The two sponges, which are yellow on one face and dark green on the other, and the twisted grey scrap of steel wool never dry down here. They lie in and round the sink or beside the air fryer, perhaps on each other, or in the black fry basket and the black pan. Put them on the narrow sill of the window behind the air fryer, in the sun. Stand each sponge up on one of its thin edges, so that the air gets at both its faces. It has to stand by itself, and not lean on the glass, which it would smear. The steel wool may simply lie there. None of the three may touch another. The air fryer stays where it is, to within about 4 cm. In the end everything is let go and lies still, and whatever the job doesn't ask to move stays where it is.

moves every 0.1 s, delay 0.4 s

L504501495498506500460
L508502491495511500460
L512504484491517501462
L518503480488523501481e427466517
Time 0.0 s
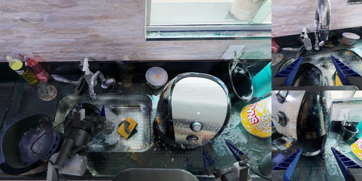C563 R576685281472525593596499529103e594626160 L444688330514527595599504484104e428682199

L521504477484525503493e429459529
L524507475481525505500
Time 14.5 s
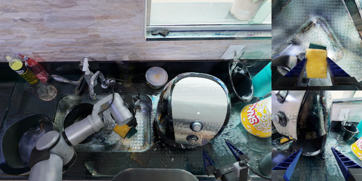C563 R576685281472525593596499529103e594626160 L484729319510598515582500442064e427655272

L499476497501498498490
L501459498501496495490
L503447496500494493490
R502490496502499500500 L507439500498491490490
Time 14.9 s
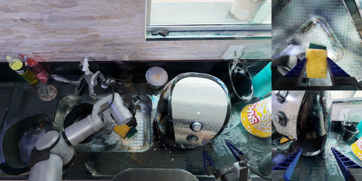C563 R576685281472525593596499529103e594626160 L483728318510598514582500443064e426654272

R504480492504497499500 L511436501496489487490
R506468490507495498500 L513436506493486486490
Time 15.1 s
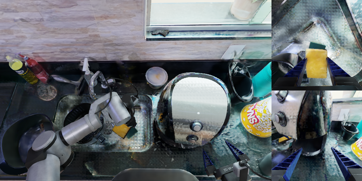C563 R576685281472525593596499529103e594626160 L483720317513598514584497446064e423652272

R506459489509493499500 L516439508491484485490e497471512
R505450491512491499500 L517441511488483484490e499468513
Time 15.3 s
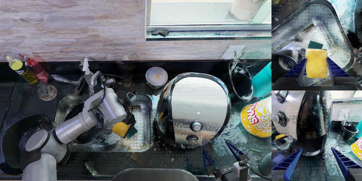C563 R576683280471523593595499530103e593625160 L484708316519597513587490452064e421649273

R503444493514489499500 L515443513487483485490
R497443499516488499500 L515444513485482485490
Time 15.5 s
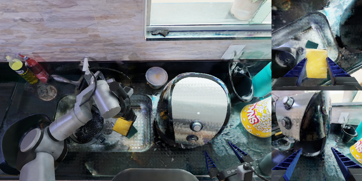C563 R576676278467519593594497534103e592621158 L487695316527596510590478462064e420645275

R492445505517487499500 L516444512484483485490
R485446513518486499500 L516443513483484485490e507469509
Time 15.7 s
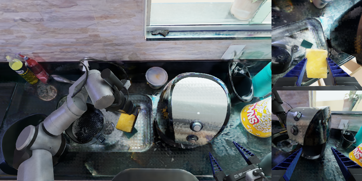C563 R577666276461511591591493540103e591617158 L491682317538592505590464476064e420639277

R481449518518486499500 L515443513483485485490e506467508
R474453524518485498500 L512444516483484487490
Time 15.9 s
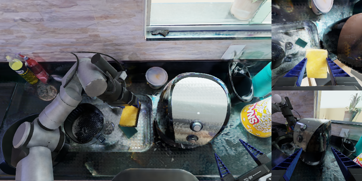C563 R576654276453500588587488547103e592616158 L494671320547588501588453493064e421635280

R471456528518486496500 L514443513482485486490
R469459533517487492500 L518443510482487485490
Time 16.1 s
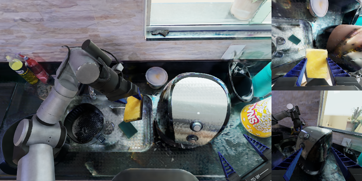C563 R573642278444490582582481554103e596619161 L498659321558582495582443509064e423629281

R467463537515487490500 L519443509482488485490
R467468540513486487500 L527446506484489485490
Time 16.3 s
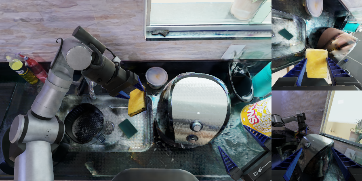C563 R568633283435480573576473560103e602623167 L500647325566575492574438527064e425623283

R467473541511486485500 L534450503485489485490e508490501
R473479538508489485500 L540467498490492487490e503505501
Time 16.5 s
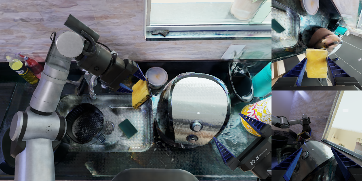C563 R561624289427475564568462562103e610627177 L503635327575566490563435542064e428619284

R478484534506491486500 L541484495496494490490
R485490525503493490500 L534496492499497492490
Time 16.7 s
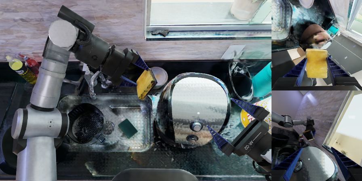C563 R554618298419477554557450565103e617626191 L508624328582556489552435556064e431616285

R490493517502495493500 L523501494501498495490
R496498509501498496500 L511502498
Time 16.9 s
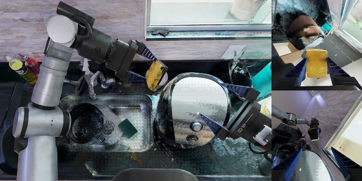C563 R547613305412483545545440566103e622620205 L516615329588546491540436565064e432616285

R500499503 L504501498
hold
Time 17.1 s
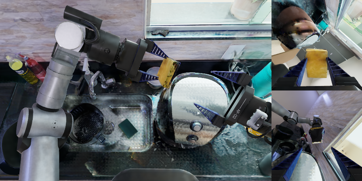C563 R544611311409489539536435567103e623614215 L524614327591540493535434567064e433619285

hold
hold
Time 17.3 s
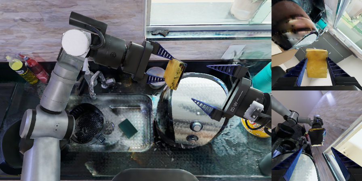C563 R543610313408492537533433566103e623610219 L527614326592539494533433567064e433621285

hold
hold
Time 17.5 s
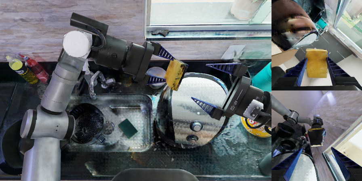C563 R543610313408492537533433567103e623610219 L527615326592539494533433567064e433622285

hold
R491499503
R482498506
R472497508
R466496510
R469497509
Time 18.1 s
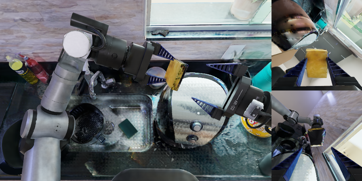C563 R542610314408492538533433566103e623609220 L527615326592539494533433567064e433622285

R473498507
R481498505500499501486
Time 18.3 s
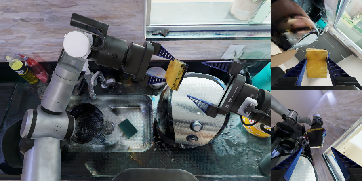C563 R537609316408492538533433566103e622607223 L527615326592539494533433567064e433622285

R487498502500499501486
R493500502500500500460
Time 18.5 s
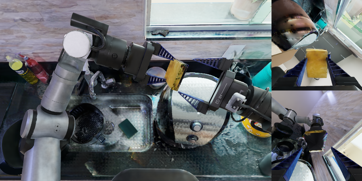C563 R530608318408492538533433566103e622607228 L527615326592539494533433567064e433622285

R495500500500500500460
R497500499500500500460
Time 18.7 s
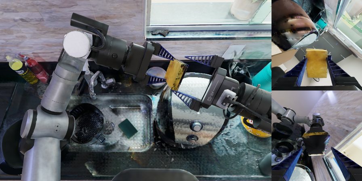C563 R526608320408492537533433567097e621608230 L527615326592539494533433567064e433622285

R498499499500500500460
R498499499500499501460
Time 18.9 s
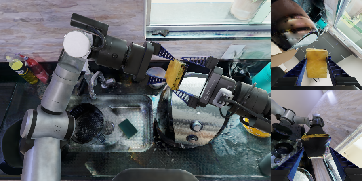C563 R525608320408492538533433566076e621609232 L527615326592539494533433567064e433622285

R498499499500499501460
R499499499
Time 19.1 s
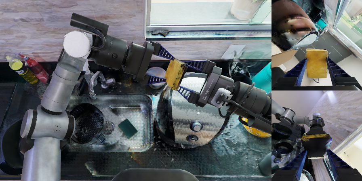C563 R525608320408492538533433566066e621609232 L527615327592539494532433567064e433622285

hold
hold
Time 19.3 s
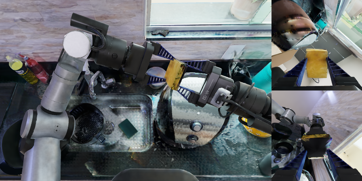C563 R525608320408492538533433566066e621609232 L527615327592539494532433567064e433622285

hold
hold
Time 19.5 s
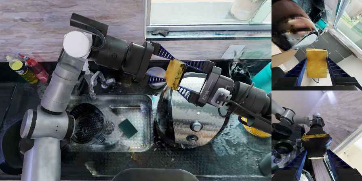C563 R525608320408492538533433566066e621609232 L527615327592539494532433567064e433622285

L500500499500501500540
L500500500500501500540
L500500501500500500533
L499500502500499500514
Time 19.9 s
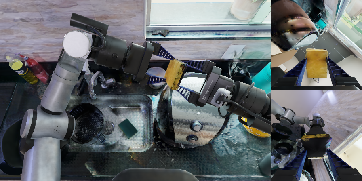C563 R525608320408492538533433567066e621610232 L527615327592539494532433567064e433622285

hold
L499501502
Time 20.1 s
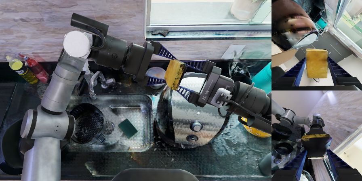C563 R524608320408492537533433567066e621610232 L527615326592539493533433566090e433622285

hold
hold
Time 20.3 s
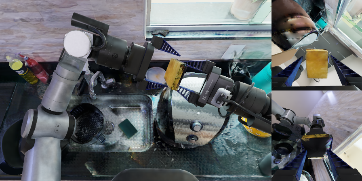C563 R524608320408492537533433567066e621610232 L527614326592539493533433566102e433622285

L491496501
L482493502
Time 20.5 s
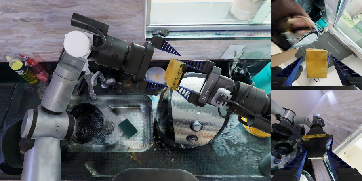C563 R524608320408492537533433567066e621610232 L527615326592539494533433566103e433622285

R506501507498504501490 L469486502
R513502515495507503490 L460482503
R523503525493512504490 L465508501503502508481
R532504534491517506490 L475536497506504516481
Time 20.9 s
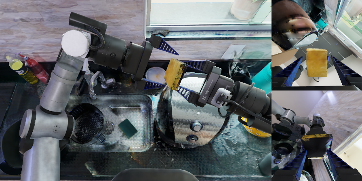C563 R524608320408492537533433567066e621610232 L524613327592539494533433566103e431621285

R537506540489520506490 L481553494505505519489
R539507542488520506490 L484556493503505518500
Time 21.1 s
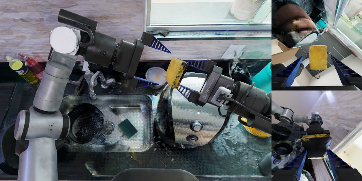C563 R526608323410491542538436567066e621610231 L515610327592539494533433567103e428619284

R540506543489521505490 L485561492502504518500
R541507544490521504490 L485560491503504518500
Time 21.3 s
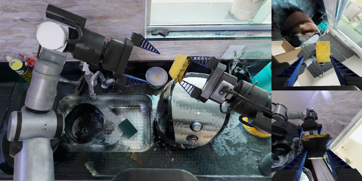C563 R533609330416490553549443566066e622610230 L509618327587550493542435563086e426618283

R541507544490520504490 L484559490503504518500
R542508545490521505490 L483558490503503518500
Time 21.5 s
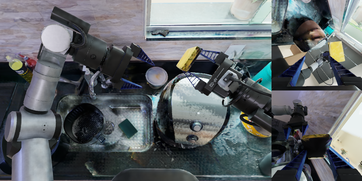C563 R541610339425492566561452563066e622610230 L506629326579561492553439559085e425619283

R542507545490521505490 L482559490504502518500
R540508544490519506490 L482558490504502518500e490507496
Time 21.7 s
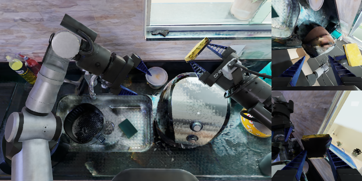C563 R549612348437495577572459556066e621609232 L503642324570571492562446557085e423621283

R542508545490519506490 L482558490504501518500e492505496
R543509546489520507490 L481558491504500519500
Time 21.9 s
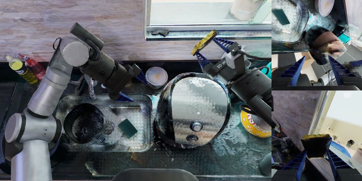C563 R558614358450499587582466547066e620608235 L499654323560580492570453554085e422624282

R542508546489520508490 L482559491503499517500
R541508545489519509490 L484559492503498516500
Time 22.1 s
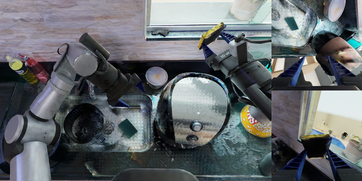C563 R566616367462504593589474537066e619608240 L495667321549587494576461552085e420626281

R537510541490517509490 L485560492503497516500
R534511536492515509490 L487560493503497515500
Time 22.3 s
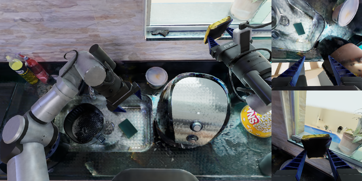C563 R575618376476511596595482526066e616608247 L491679320536593498580471552085e419628280

R522515523495510506490 L489561495502496513500
R513518511498506503490 L491562496502495512500
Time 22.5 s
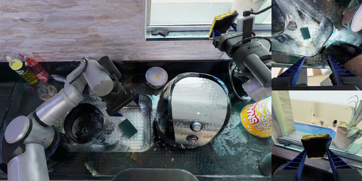C563 R583621386488519598598490514066e611609254 L487692319524597501582479553085e419631280

R506518504 L492556498501494510500
R504515501 L494550498500495508500
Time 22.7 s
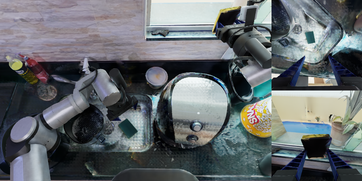C563 R589623394496524597600497504066e607610261 L484704318513599504582487555085e421635279

R503508500 L496536501500496505500e517520495
R502506500 L498525500500497503500e513516495
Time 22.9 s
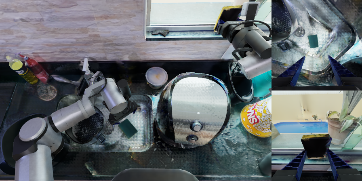C563 R591626396500525597600500500066e604612264 L481717318504600507581493558085e424639279

R501504500500500499538 L500512500
R501502500500500499538 L501503499
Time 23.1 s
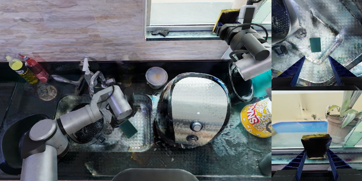C563 R591630396501526597600500499066e604613264 L480727318497600507579497561085e428644278

R501502492499500500530
R501501485500500500510
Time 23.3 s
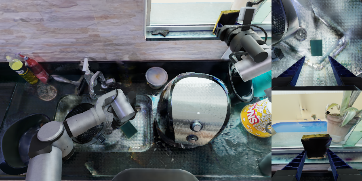C563 R592630397501526597600500499066e604614264 L479733318495600507578499563085e431647278

R503500474
R501501465
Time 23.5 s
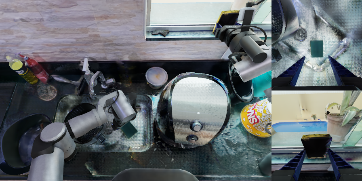C563 R592631397501526597600500499093e604614264 L479734318495600507577500563085e431648277

R500500459
R499500456
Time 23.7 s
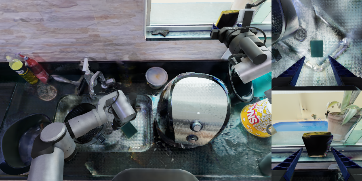C563 R591631394500526597600501499102e607614261 L480734318495600507577500563085e431648277

R499501466
R499501476
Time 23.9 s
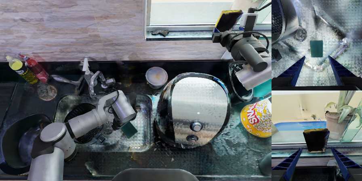C563 R592631387501526597600501499102e611613256 L480734318495600507577500563085e431648277

R501500488
R502499497
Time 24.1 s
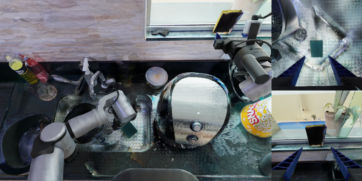C563 R592631377501525597600501499102e615611249 L480734318495600507577499563085e431648277

R502499500
R502499500
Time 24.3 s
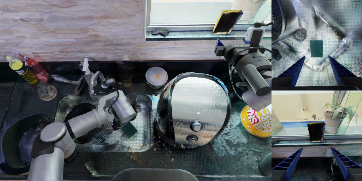C563 R591631372500526597600501500102e617609245 L480734318495600507577499563085e431648277

R502499500
R502499500
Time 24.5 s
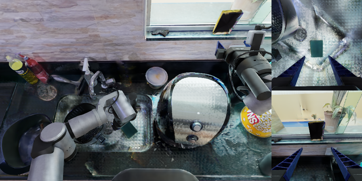C563 R591631372500526597600501500102e617609243 L480734318495600507577499563085e431648277

R502499500
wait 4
L499512501
L498525502
L496537502
L495542504
L495536502
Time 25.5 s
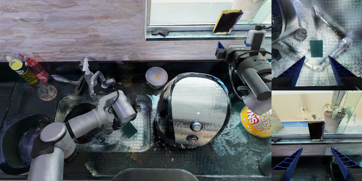C563 R592631372500526597600500500102e617608243 L480735319495600508578499563085e432649277

L496526501
L498516501
